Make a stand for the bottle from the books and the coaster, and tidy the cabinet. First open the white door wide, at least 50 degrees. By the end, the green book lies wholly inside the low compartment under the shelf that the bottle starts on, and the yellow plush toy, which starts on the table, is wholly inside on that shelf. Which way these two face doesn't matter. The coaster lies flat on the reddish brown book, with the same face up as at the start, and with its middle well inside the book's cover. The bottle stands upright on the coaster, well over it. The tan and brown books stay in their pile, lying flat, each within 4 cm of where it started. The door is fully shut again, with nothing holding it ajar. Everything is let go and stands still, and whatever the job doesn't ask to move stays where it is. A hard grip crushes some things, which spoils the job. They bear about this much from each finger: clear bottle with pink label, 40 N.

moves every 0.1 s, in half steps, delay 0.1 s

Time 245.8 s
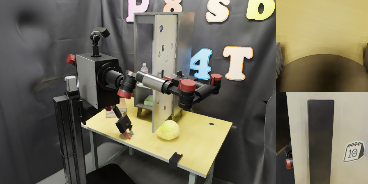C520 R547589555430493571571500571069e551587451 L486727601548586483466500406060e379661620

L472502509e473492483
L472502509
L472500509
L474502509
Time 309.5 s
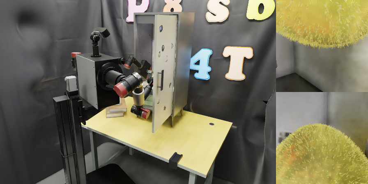C520 R567629666561522576486597483070e497645551 L530629692559565549465574443070e437597702

R485502475 L485500475
R485502475 L485500475
R485502477 L485500475
R485502479 L485500477
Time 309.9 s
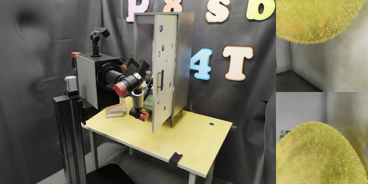C520 R565629662561522576486597483070e495648548 L527629688559565549465574443070e438597701

R481486471 L481486471
R478472463 L478470465
R474466461 L476466459
R474466461 L476466459
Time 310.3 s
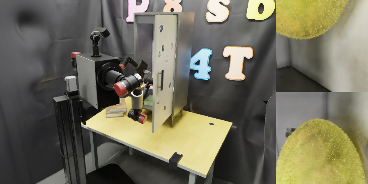C520 R561625655561522576486597482070e492650545 L523625681559565549465574443070e440596699

R485482477 L487480477
R496498494 L498494494
hold
hold
